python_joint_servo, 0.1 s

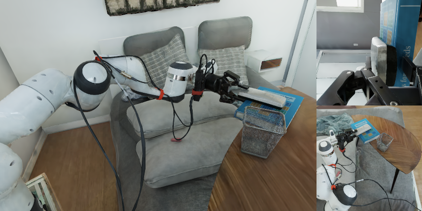R joints 23 74 -48 -50 -44 105 18, 799 -220 27, 4 -100 -4, -1 4 -100, 52. Camera 134 -515 391, 53 67 -51, 76 -65 -7
arm.servo_j([0.410, 1.287, -0.832, -0.868, -0.766, 1.834, 0.309])
arm.gripper.move(0.052)

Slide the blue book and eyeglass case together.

arm.servo_j([0.462, 1.254, -0.831, -0.927, -0.767, 1.821, 0.321])
